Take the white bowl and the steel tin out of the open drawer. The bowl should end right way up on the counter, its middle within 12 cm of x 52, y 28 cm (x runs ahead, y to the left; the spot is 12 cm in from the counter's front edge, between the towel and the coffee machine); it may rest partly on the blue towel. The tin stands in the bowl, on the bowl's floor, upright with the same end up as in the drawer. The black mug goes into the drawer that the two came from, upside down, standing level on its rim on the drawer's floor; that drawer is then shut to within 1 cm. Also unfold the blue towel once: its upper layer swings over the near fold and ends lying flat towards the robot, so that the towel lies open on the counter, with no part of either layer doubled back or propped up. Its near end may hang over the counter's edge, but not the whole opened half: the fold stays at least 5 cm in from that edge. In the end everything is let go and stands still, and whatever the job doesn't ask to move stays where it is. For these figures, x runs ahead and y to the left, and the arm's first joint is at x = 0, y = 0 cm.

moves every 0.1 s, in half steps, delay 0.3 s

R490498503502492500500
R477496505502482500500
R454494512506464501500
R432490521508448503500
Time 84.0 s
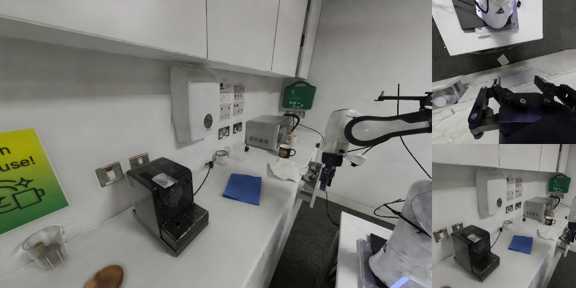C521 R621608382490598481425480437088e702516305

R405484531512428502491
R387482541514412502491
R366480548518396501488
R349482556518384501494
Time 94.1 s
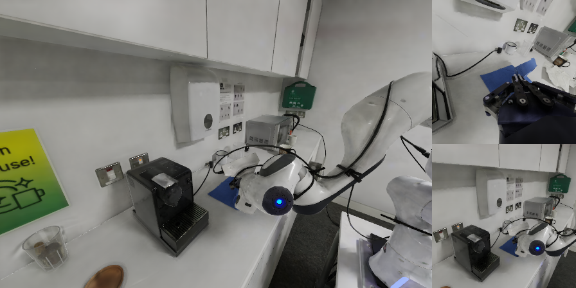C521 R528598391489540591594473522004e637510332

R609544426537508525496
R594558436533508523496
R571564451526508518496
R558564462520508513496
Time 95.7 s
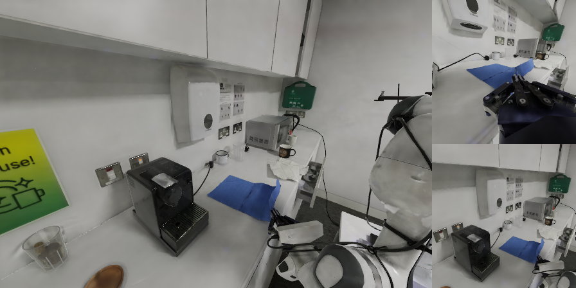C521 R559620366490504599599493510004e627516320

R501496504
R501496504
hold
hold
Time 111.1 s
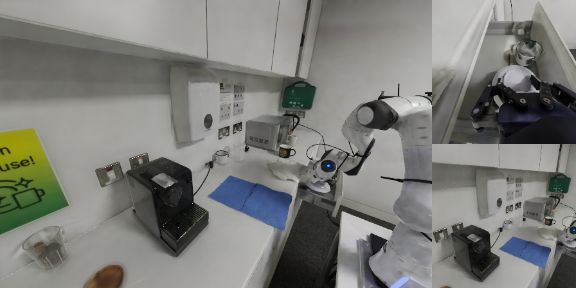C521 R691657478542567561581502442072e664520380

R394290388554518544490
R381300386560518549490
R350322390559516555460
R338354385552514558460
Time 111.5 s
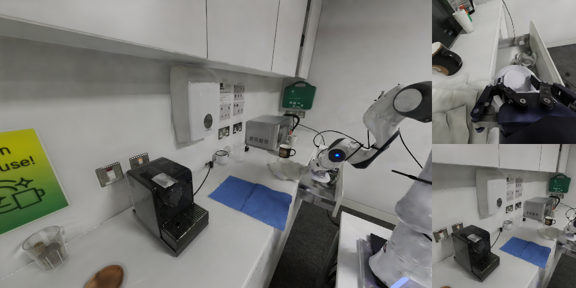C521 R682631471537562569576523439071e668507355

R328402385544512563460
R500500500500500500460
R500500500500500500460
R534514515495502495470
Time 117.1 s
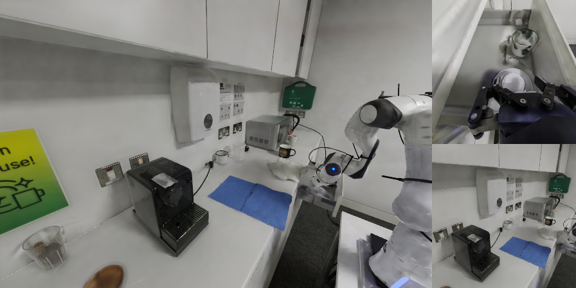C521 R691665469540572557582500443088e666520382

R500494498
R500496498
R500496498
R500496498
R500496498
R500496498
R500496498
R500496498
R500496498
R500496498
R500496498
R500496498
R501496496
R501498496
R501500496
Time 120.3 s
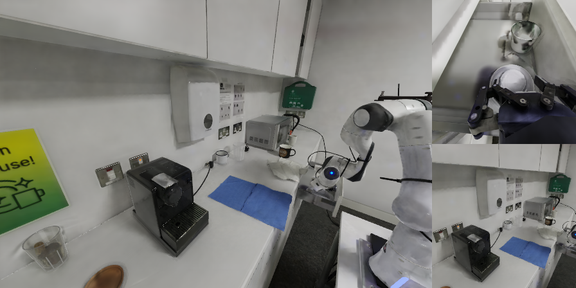C521 R692672468541572556582498442088e665524387

R495522520
R494522517502500502460
R496520516502500502460
R497518510500500502460
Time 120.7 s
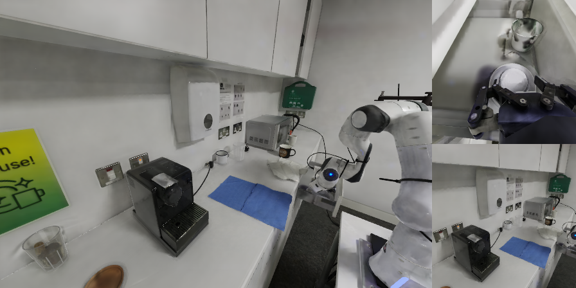C521 R692674469541572556582498442088e665526389

R499512504500500502460
R500504498498500502460
R500504498498502502460
R499504496498502502460
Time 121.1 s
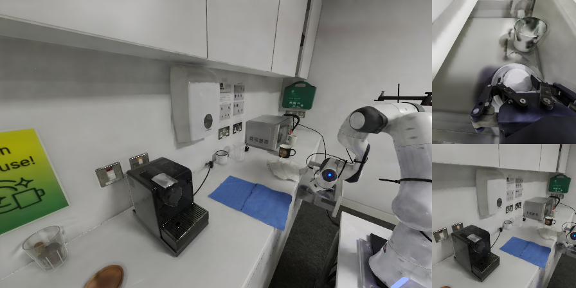C521 R691676471540572557582500442072e665528390

R499504496
R499504496
R499504496
R499504496
R499504496
R499504496
R499504496
R499506496
R499506496
R499506496
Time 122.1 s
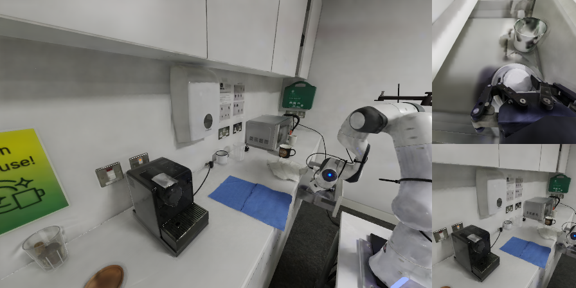C521 R691676471540572557582500442072e665528390

R499506496
R499506496
R499492496
R499480496
R501466496
R501452496
R501444496
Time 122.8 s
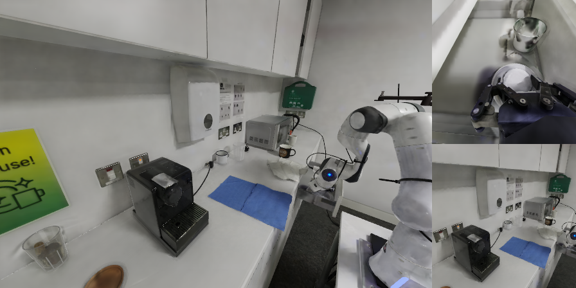C521 R692676471540572556581500441072e665528390

R503436496
R504438499503496496490
R504444499503496494490
R505450497503496494490
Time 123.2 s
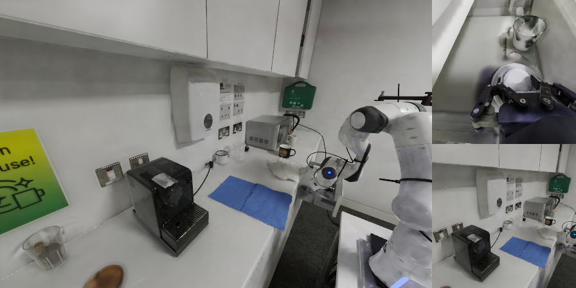C521 R691675471540574554580501440072e665527390

R505456493503496494490
R503458492503496494490
R503458492503496494490
R503460494503496494490
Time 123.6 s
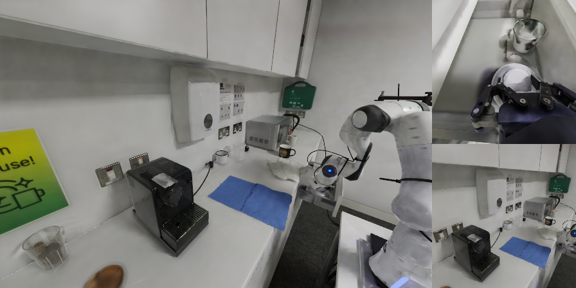C521 R691673471539574554580501441072e666526388

R500464498505498497490
R500474500
R500486502
R502498502
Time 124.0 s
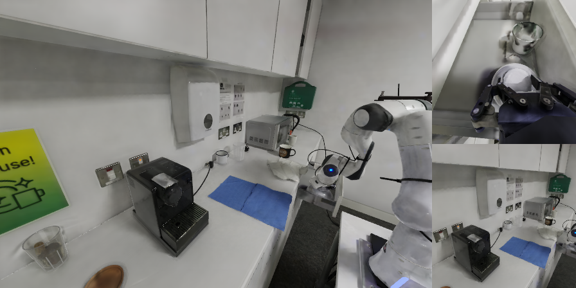C521 R692670470540574555581500442072e666524386

R503504505
R503506505
R503506506
R501508504
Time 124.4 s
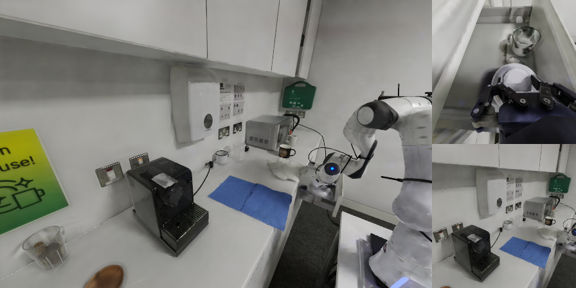C521 R691667470539573556581500442072e666522384

R499508504
R499508504
R499508504
R499508504
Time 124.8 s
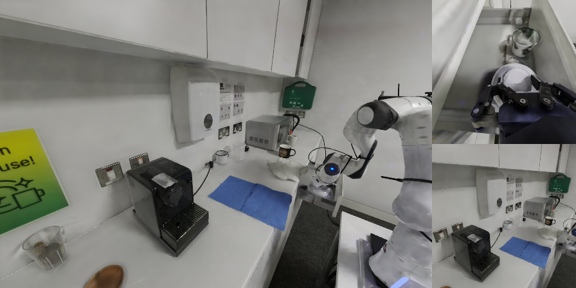C521 R692666470540572556581500442072e665522384

R497506504
R497502506
R497500508
R497500508
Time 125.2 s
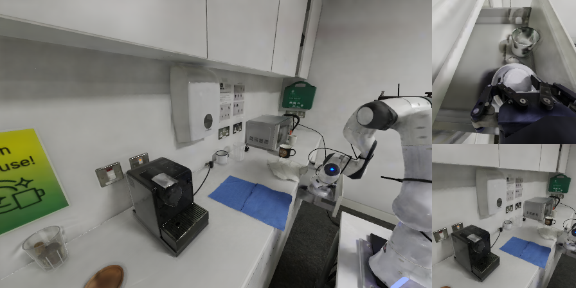C521 R692667470540572556581500442072e665522384

R497500504
hold
hold
hold
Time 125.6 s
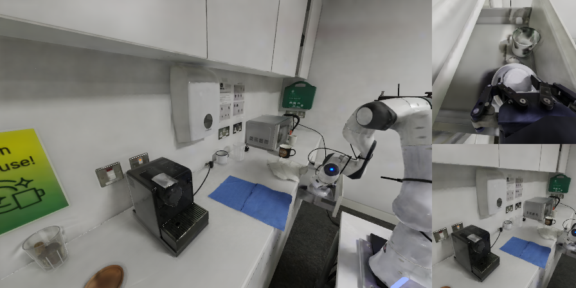C521 R692667470540572556581500442072e665522384

R498482500
R498462500
R498426498
R499392496
R499366490
R501352482
R500350472
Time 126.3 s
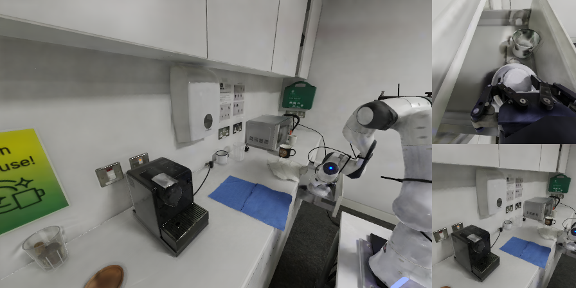C521 R692666471541572556581500441072e665522384

R498352467
R491358460500496502490
R486362458503496505490
R465368445515500510490
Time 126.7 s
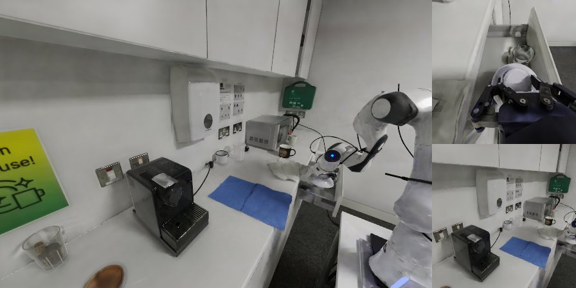C521 R692646475541572556580501440072e667513371

R451372435524504515490
R425374419539510524490
R408374406550518531490
R387380401557520538490
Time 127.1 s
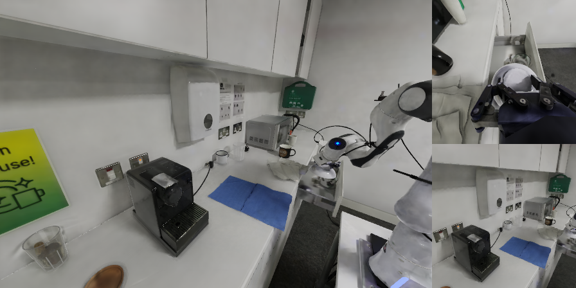C521 R689627473539570559580506440072e670507354

R373386397561520543490
R354404401558516548490
R344418405555514554490
R330442416549510557490
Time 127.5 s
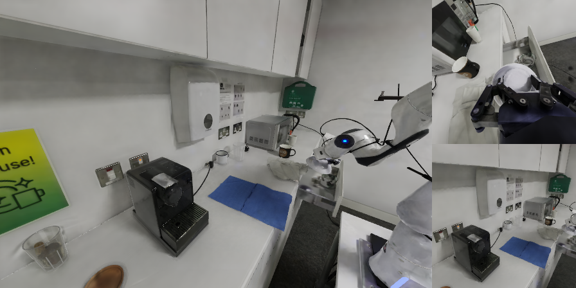C521 R677613466534564569573528438072e673504336

R323460425542508560490
R318474432538506564490
R317484440533504565490
R314488442531504567490
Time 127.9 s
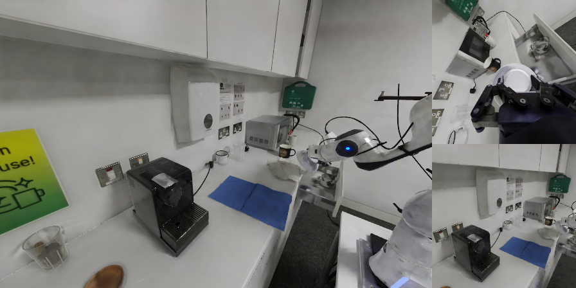C521 R648601453522551583553566446072e678505317

R314492444529504567490
R315498438523506568490
R316500432518506571490
R322504419510506574490
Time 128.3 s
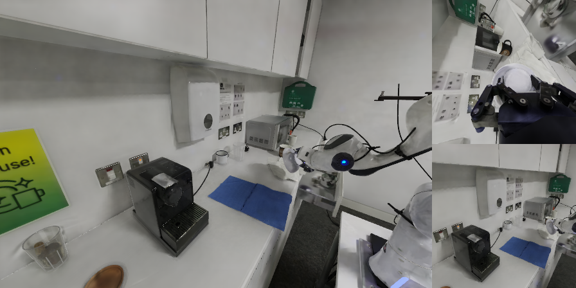C521 R618599443507541591525588459072e679505317

R331506408502506575490
R348510392493506576490
R361510380487504575490
R371510371484504574490
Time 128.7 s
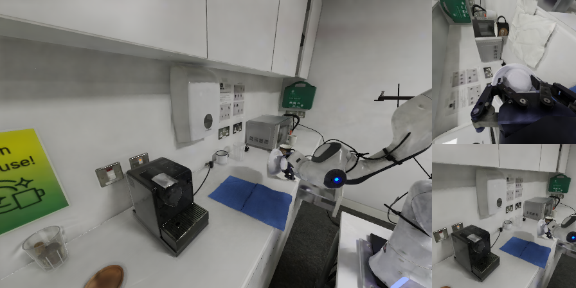C521 R594599432496534594494594466072e673504322

R377510366481504576490
R380510364479504576490
R380510364479502576490
R381512366478502574490
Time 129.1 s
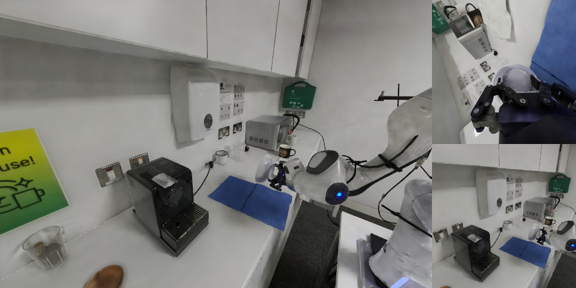C521 R569602410480537591454578459072e668504324

R381512370478504572490
R388512379480504568490
R392514388481504562490
R404514404484502554490
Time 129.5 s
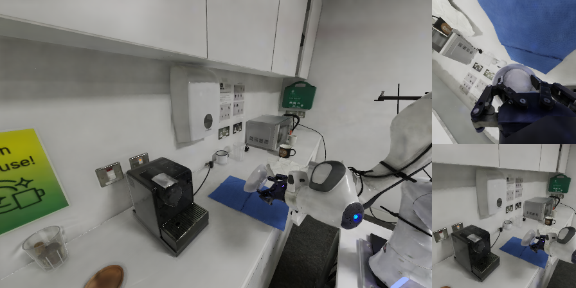C521 R551604387465537586428548450072e663504325

R411512417487502549490
R424524437490502539490
R436536451494500531490
R456556472499500520490
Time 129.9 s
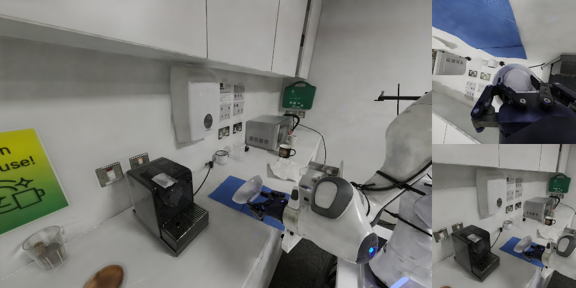C521 R536607369455533583417517447072e653505327

R468568485502500512490
R478574495503500506490
R484572500
R488558498
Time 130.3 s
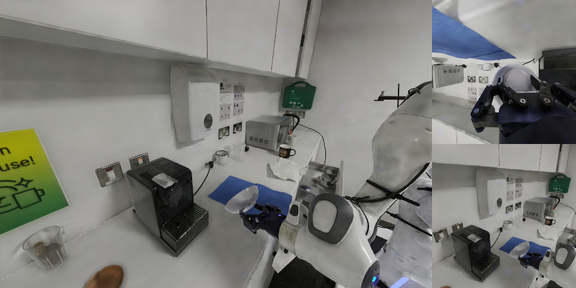C521 R529613361450530581415500448072e643508330

R490544497
R493532493506498501490
R495526489506498501490
R500532488
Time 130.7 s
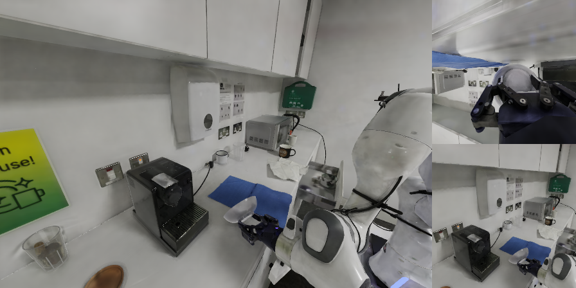C521 R528624360450530581414498448072e633512334

R500538486
R500536488
R499532492
R497524495
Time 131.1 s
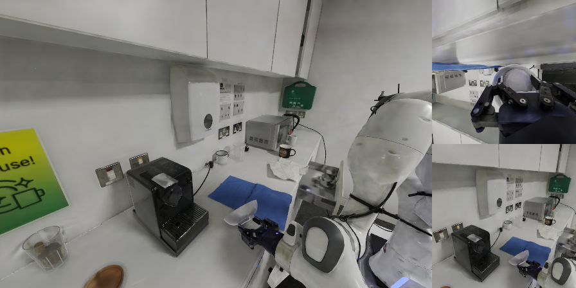C521 R528626359450528582414498449072e629514334

R496520499
R496514501
R498512502
R498508502
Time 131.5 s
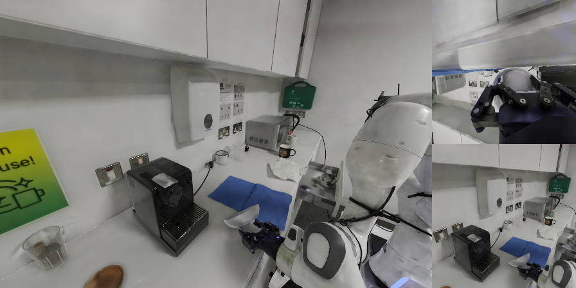C521 R529629357450528582414498448072e627515334

R500506502
R500504502
R502502502
hold
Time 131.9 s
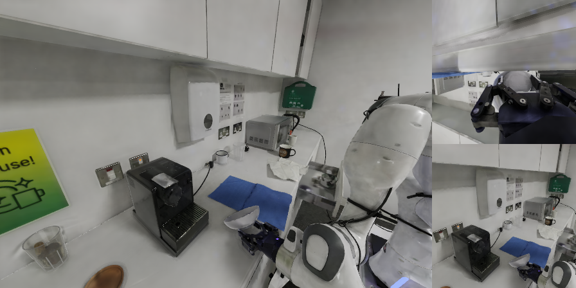C521 R528630357449528582415499447072e626516335

hold
hold
hold
hold
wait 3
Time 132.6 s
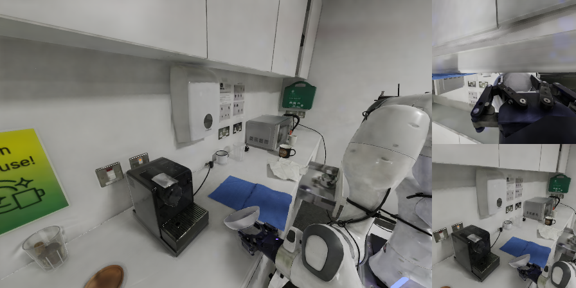C521 R528631357449528582415499448072e625516335

R500498500500500500517
R500498500500500500517
R500498500500500500517
R500496500500500500509
R500494498
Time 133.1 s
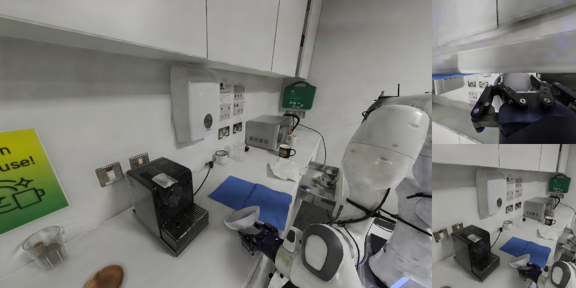C521 R528631358450528582415499448075e625516335

R500494498
R500494498
R500494498
R500494498
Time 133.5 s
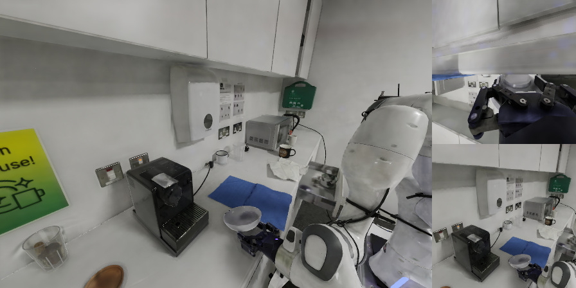C521 R528632358450528582415500448088e625516335

R500494498
R500494498
R504486488
R509478477
R522480459
R534484444
R545488438497500495500
R555488437497500494500
R564482434490502488500
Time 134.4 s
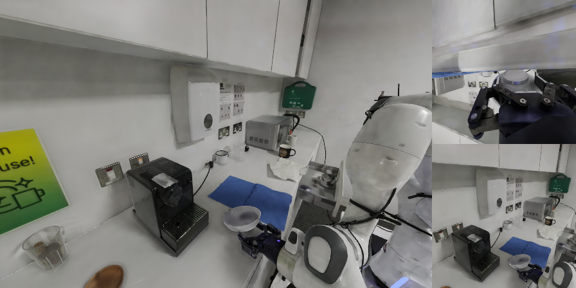C521 R529630354449529581415498447088e627515334

R569476429484502484500
R562458446479512475500
R557442470478520469500
R550418507477534460490
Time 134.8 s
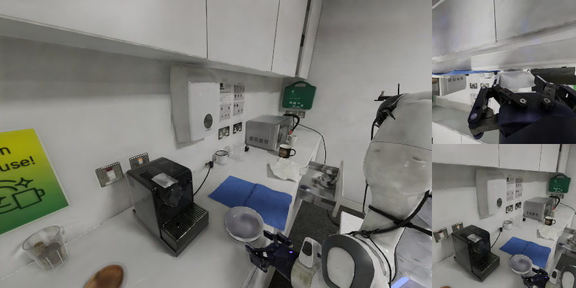C521 R534629343451535580414498448088e631513330

R540402534474544452490
R546408573468550453488
R556422607464554455495
R581452645461554462493
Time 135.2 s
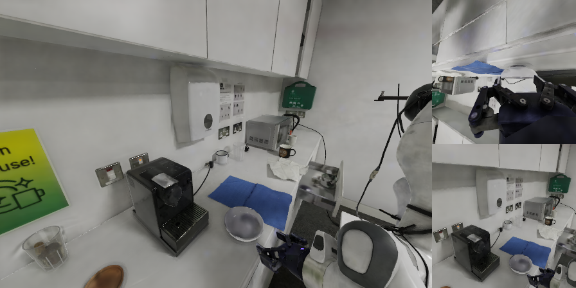C521 R543621338468551580409507460081e643508326

R598478663458550468500
R611492673457548474494
R617500672456546480500
R620504668456546482494
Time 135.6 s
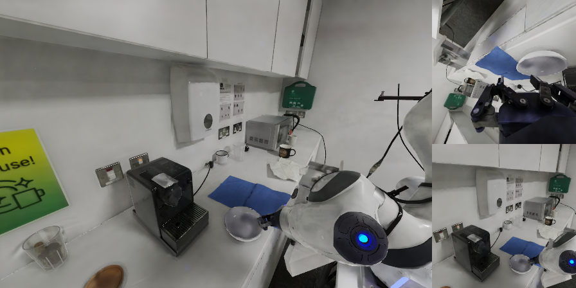C521 R549608350497567575404518480072e652505325

R622506665456546484500
R627510661456542484494
R629510659456540484500
R638514653456532484494
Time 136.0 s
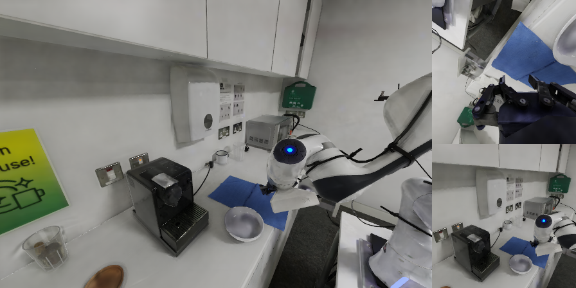C521 R564605377522580556404527500065e658504327

R645520646458524486500
R651530632459514488500
R656540623463506491500
R660548609466494495500
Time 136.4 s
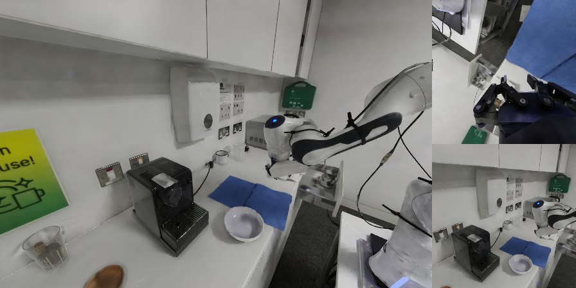C521 R585605407536588530407533514056e660504333

R664556602469486502500
R669564590473480506500
R676566583475476509500
R679566578477472509495
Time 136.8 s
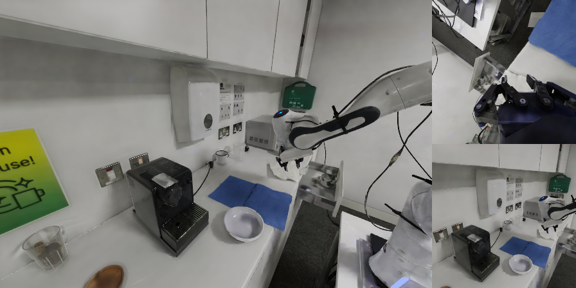C521 R609607428538591515408537510055e662504337

R679564576477470509495
R677564575479470509500
R675568577476470511500
R673572579476470511500
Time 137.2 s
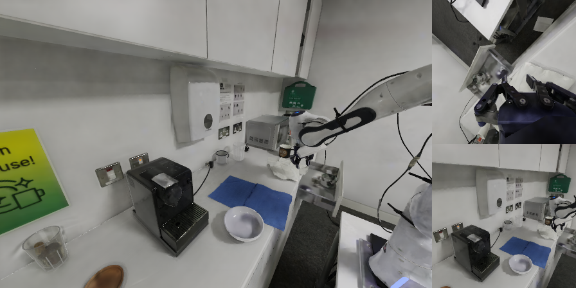C521 R635613444531595509405532495052e666504340

R672572585476470511500
R673570593477470509500
R672572599477470509500
R666584600479470507500
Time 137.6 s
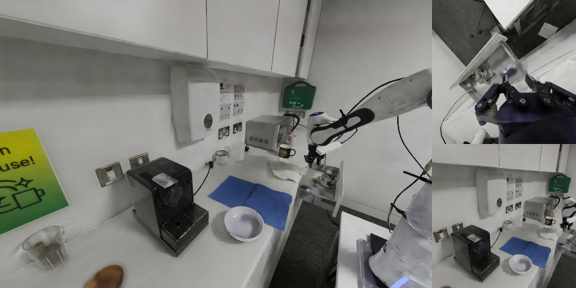C521 R662619455523597506405523477050e668505346

R658598601481470507500
R639616592485472506494
R624630584489474507494
R601644573493476507495
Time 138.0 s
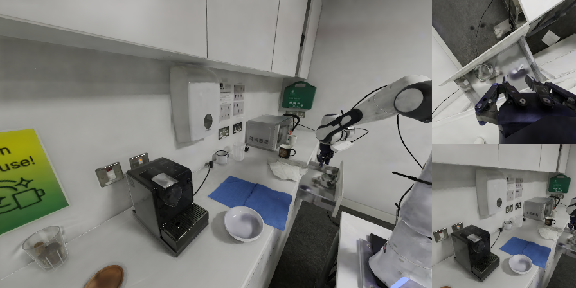C521 R687625468515599502409514461050e667509360

R584652564497478510500
R565642554499482510500
R552630544499486510500e531584593
R538606532497490510500e526570572
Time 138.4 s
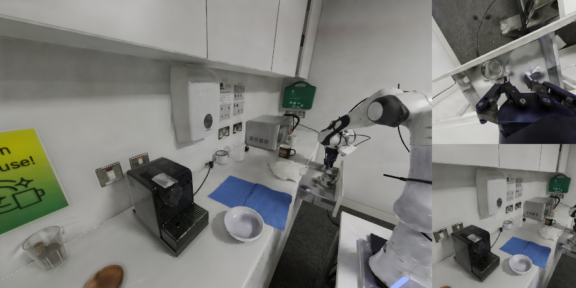C521 R706639480511599502414511449043e668518378

R525586524497492508500
R512562516497494506500
R503548506497496506500
R498538500495500505500
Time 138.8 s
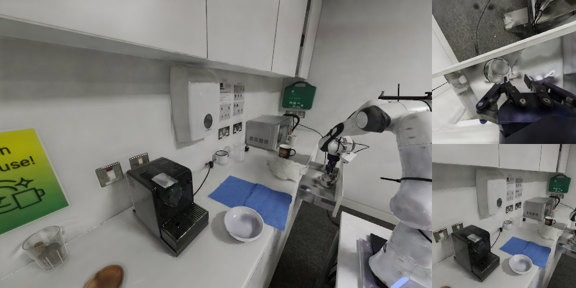C521 R714653486508600505418509443043e672526389

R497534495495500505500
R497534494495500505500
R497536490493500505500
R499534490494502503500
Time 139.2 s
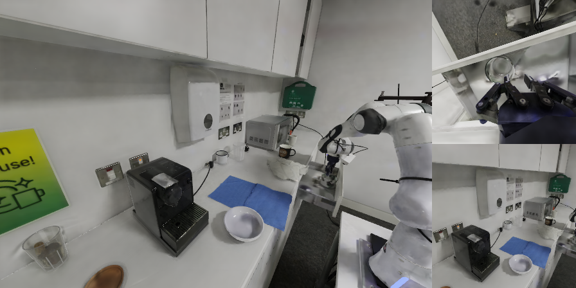C521 R716656489507600506419509442043e673529392

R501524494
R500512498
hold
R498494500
